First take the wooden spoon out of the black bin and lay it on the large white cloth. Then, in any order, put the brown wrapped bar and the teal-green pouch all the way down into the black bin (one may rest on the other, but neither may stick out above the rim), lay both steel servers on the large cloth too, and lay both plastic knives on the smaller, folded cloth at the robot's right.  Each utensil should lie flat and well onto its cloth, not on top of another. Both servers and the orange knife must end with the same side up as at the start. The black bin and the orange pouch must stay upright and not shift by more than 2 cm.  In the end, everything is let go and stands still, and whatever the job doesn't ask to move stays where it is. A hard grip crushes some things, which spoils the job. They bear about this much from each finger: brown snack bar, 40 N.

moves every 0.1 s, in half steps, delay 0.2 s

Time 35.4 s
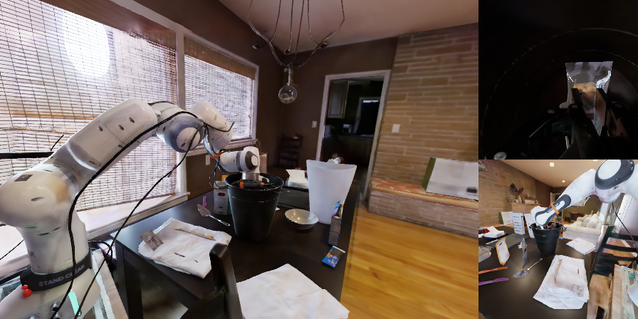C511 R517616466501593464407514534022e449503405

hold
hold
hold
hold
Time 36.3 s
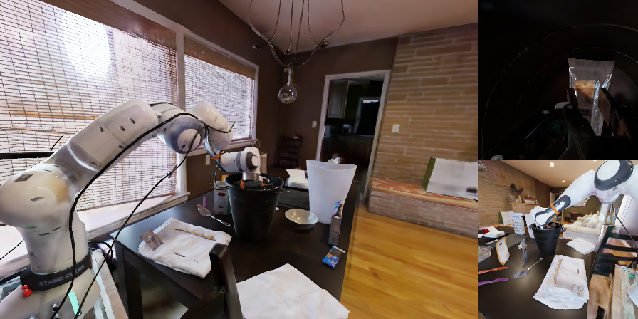C511 R517616467501594465407514534033e449503405

R498424498
R498368498
R491320494500504500500
R483292493505518495500
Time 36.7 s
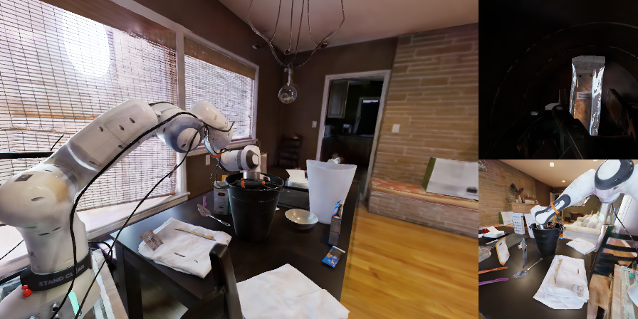C511 R519613467503594465407515533046e448502404

R478282490512530490500
R474286488516540485500
R469294485517548481500
R443318510518556476504
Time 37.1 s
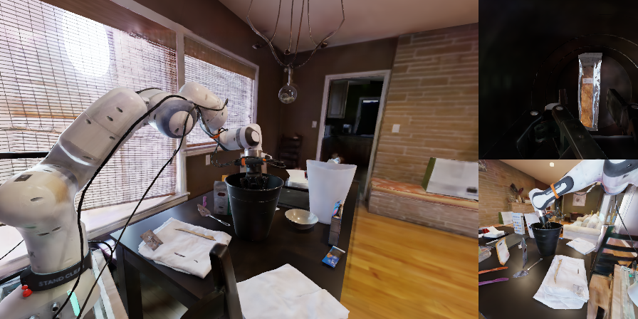C511 R521584469506595469410518540046e442491402

R417340537520562474500
R383396573518562475500
R359442598516560475500
R346484615514556477500e423464526
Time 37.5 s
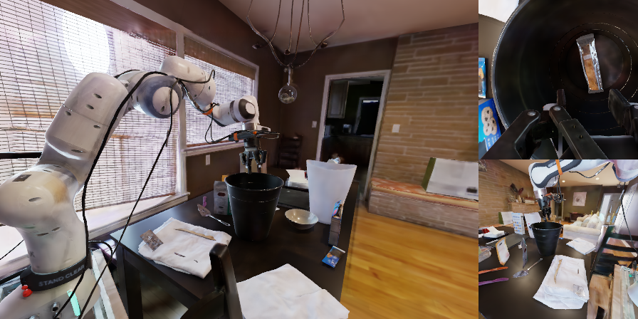C511 R516553476513597480429523566050e432480399

R345506621516554477500e433476534
R353516621518554476500
R362518616518554476500
R380546602519556472500
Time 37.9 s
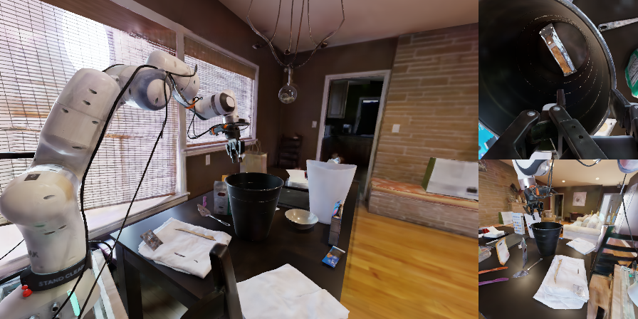C511 R496551495519597483447525581050e424476403

R397576595519558470500
R429610569518554473500
R455632544516550475500
R483616517511538482500
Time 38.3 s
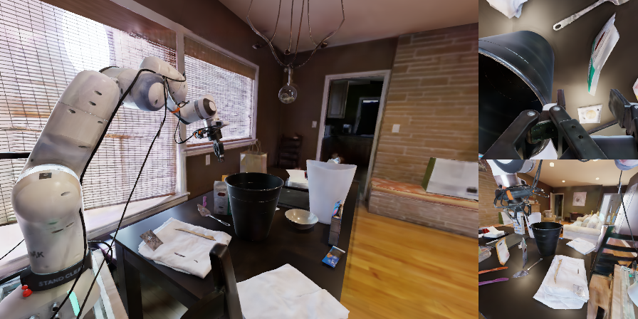C511 R476556513528595487473521594050e418477410

R496590501508528486500
R503548491505518493500
R502518489505512495500
R500502490504508497500
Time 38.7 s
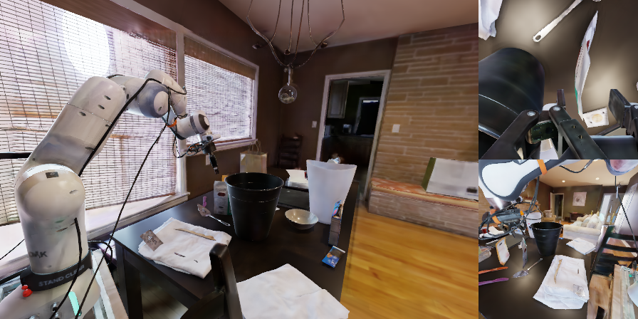C511 R472573518534593487491517598050e418481416

R496498489502506498500
R496498487502506498500
R496498487502506498500
R496498487
